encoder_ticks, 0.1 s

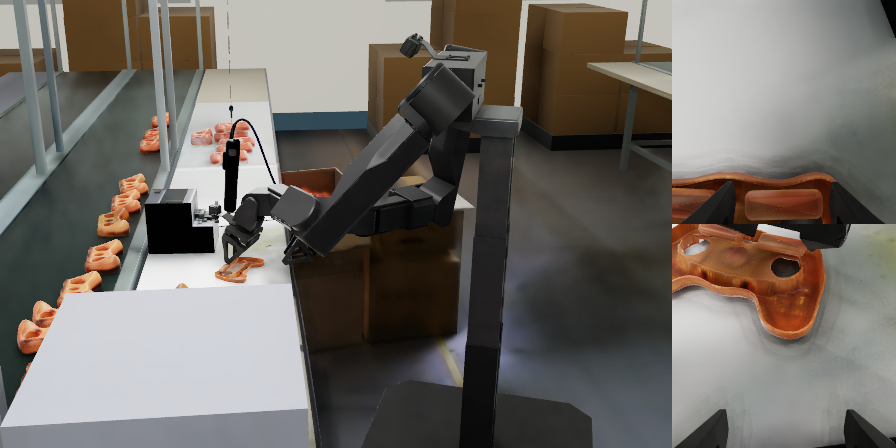R joints -9 0 55 -88 -6 -39 39, 505 61 27, 78 21 -59, 26 -97 -1, 55. L joints 41 -16 -62 74 45 45 -60, 641 100 28, 42 0 -91, -6 -100 -2, 46. Torso joints 60. Base. Camera -126 1826 797, 26 -90 -34, -96 -27 0
1948,2053,2670,1049,1982,1599,2497,55,2512,1869,1340,2891,2565,2561,1369,46,60,0,0,2048

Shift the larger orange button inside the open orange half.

1944,2058,2678,1049,1980,1597,2497,56,2507,1870,1340,2891,2565,2561,1373,47,60,0,0,2048
